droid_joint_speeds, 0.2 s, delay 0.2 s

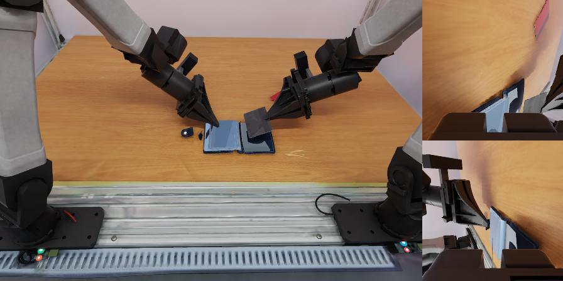R joints 6 103 45 -18 -65 15, 233 -122 63, 0 91 -41, -1 -41 -91, 0. L joints -30 114 59 -7 44 -40, 248 1 30, -6 -77 -63, 1 -64 77, 0. Camera -196 31 425, 70 -3 -71, -3 -100 2

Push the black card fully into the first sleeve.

[0.06, 0.05, -0.04, 0.20, 0.01, 0.14, 1.00, -0.01, -0.01, 0.00, -0.03, -0.02, 0.00, 1.00]
